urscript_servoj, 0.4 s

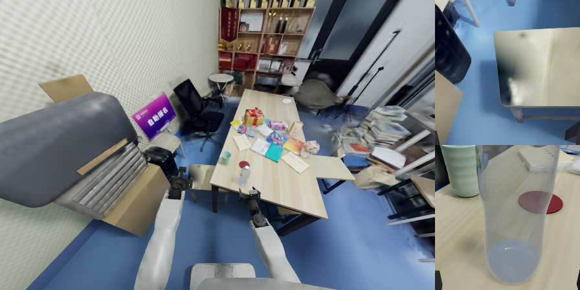R joints 16 -3 8 89 -1 7 -3, 532 -148 88, 98 10 -19, 10 -99 0, 89. L joints -7 9 -1 -98 0 41 1, 587 278 129, 77 5 -64, -4 -99 -13, 89. Torso joints -170. Base. Camera 156 59 875, 71 -1 -70, 0 -100 1
servoj([0.2845, -0.0496, 0.1451, 1.5518, -0.0155, 0.1208, -0.0449]) # right
rq_move(2) # right
servoj([-0.1166, 0.1495, -0.0096, -1.7077, 0.0019, 0.7151, 0.0161]) # left
rq_move(2) # left
set_torso([-0.170])
set_base([0.000, 0.000, 0.0000])

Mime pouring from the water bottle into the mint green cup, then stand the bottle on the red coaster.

servoj([0.1320, -0.0481, 0.1462, 1.4143, -0.0397, 0.1208, -0.0433]) # right
rq_move(3) # left
